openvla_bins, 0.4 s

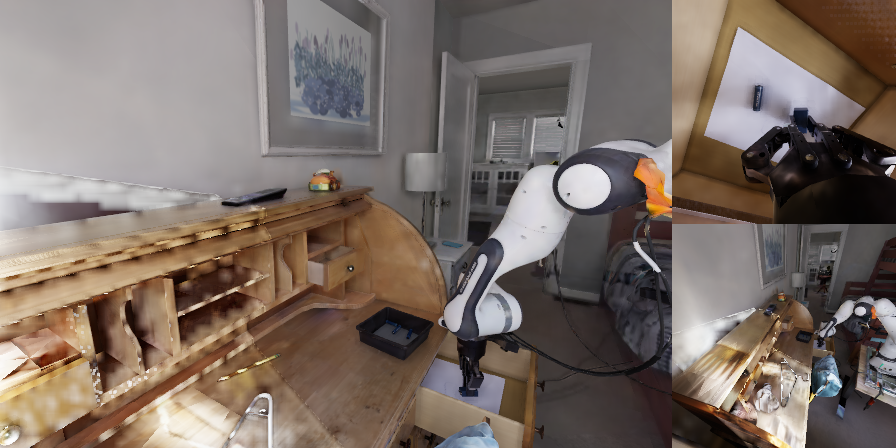R 375 465 925, 2 98 18, -5 19 -98, 27. Camera 543, -1 -98 -21

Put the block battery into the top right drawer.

128 133 128 127 128 127 0
